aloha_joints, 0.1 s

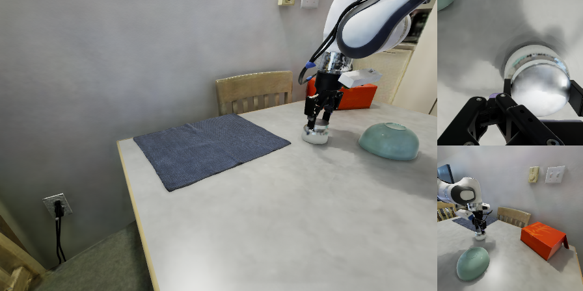R joints -4 39 8 -101 -8 140 7, 660 42 60, 0 0 -100, 0 100 0, 63. Camera 267 632 343, 76 -42 -50, -49 -87 -1
[-0.065, 0.687, 0.140, -1.766, -0.144, 2.452, 0.120, 0.71]

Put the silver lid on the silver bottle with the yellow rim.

[-0.064, 0.710, 0.138, -1.747, -0.145, 2.456, 0.120, 0.57]
